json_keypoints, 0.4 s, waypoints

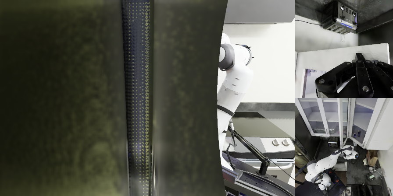R 496 93 493, 17 85 -49, -98 18 -3, 1. Camera -346 808 785, 69 -64 -34, -68 -74 0
{"arm": {"points": [475.4, -9.2, 552.1, 506.0, 91.4, 493.4, 485.3, 95.2, 492.9]}}

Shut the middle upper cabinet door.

{"arm": {"points": [437.8, 61.0, 549.0, 469.8, 160.3, 488.8, 448.7, 164.8, 488.8]}}
